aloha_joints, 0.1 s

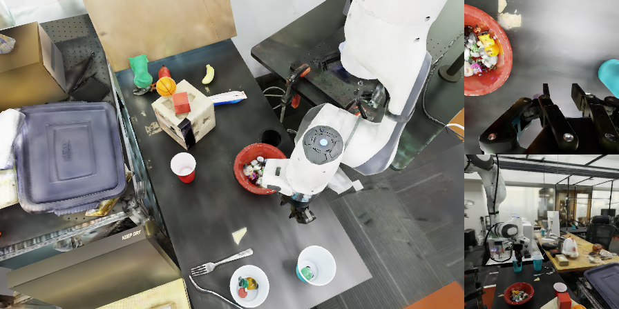R joints 19 37 -1 -132 2 170 28, 482 157 141, 2 0 -100, 21 98 1, 37. Camera 766 242 945, -31 -34 -89, -74 68 0
[0.340, 0.650, -0.025, -2.299, 0.032, 2.961, 0.488, 0.42]

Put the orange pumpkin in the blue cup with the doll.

[0.204, 0.650, 0.032, -2.332, 0.023, 2.923, 0.358, 0.42]
